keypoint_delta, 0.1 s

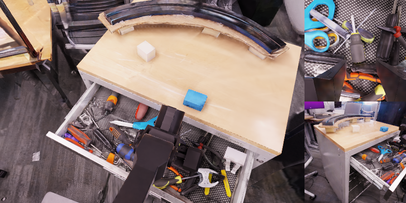R 57 632 194, 25 92 29, 92 -13 -38, 42. Camera 591, 0 87 50, 100 0 0

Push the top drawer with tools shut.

R472487458496499499487505500
